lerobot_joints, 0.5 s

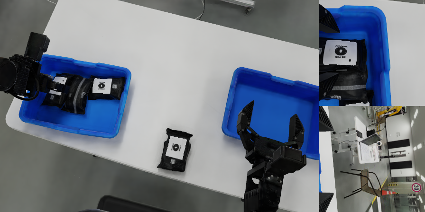R joints 24 -5 6 -111 -9 -1 -8, 452 -213 282, 98 -3 -18, -4 -99 -9, 103. L joints -27 48 -39 -67 66 52 9, 420 423 59, 25 0 -97, 0 -100 0, 74. Camera 152 -1 1013, 29 8 -95, 25 -97 0
{"right_j1.pos": 23.8, "right_j2.pos": -4.9, "right_j3.pos": 5.6, "right_j4.pos": -110.6, "right_j5.pos": -8.6, "right_j6.pos": -1.3, "right_j7.pos": -7.9, "right_grip.pos": 100, "left_j1.pos": -27.4, "left_j2.pos": 47.9, "left_j3.pos": -39.1, "left_j4.pos": -66.9, "left_j5.pos": 66.3, "left_j6.pos": 52.0, "left_j7.pos": 8.7, "left_grip.pos": 72}

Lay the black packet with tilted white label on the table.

{"right_j1.pos": 23.8, "right_j2.pos": -4.9, "right_j3.pos": 5.6, "right_j4.pos": -110.6, "right_j5.pos": -8.6, "right_j6.pos": -1.3, "right_j7.pos": -7.9, "right_grip.pos": 100, "left_j1.pos": -31.1, "left_j2.pos": 43.1, "left_j3.pos": -42.7, "left_j4.pos": -56.6, "left_j5.pos": 60.4, "left_j6.pos": 47.9, "left_j7.pos": 2.4, "left_grip.pos": 71}
